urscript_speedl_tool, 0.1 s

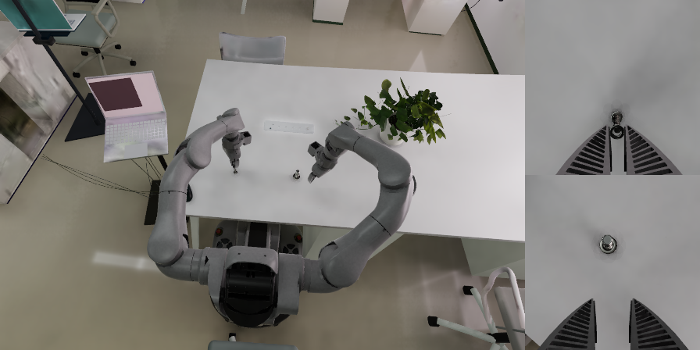R 278 1164 682, -8 99 11, 81 -1 59, 43. L -111 1215 781, 0 100 0, 53 0 -85, 17. Camera 1293, 2 86 51, 100 -3 0

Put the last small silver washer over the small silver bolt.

speedl(in_tool([0.000, 0.000, 0.000, 0.00, 0.00, 0.00]), a=5) # right
rq_move(163) # right
speedl(in_tool([-0.002, -0.002, 0.010, 0.00, 0.00, 0.00]), a=5) # left
rq_move(227) # left
